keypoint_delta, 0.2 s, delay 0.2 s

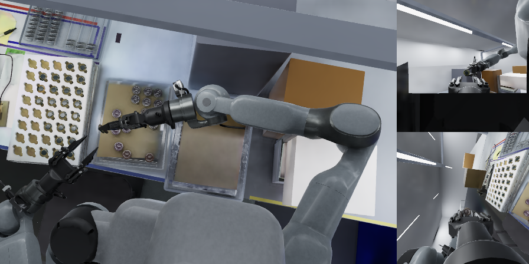R -256 951 187, -97 11 -21, 8 98 17, 31. L -299 966 145, 71 -12 69, 70 7 -71, 45. Camera 1320, 0 98 18, 100 0 0

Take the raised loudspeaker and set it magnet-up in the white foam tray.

R500499500502531506497470495 L510501510503486494497486501
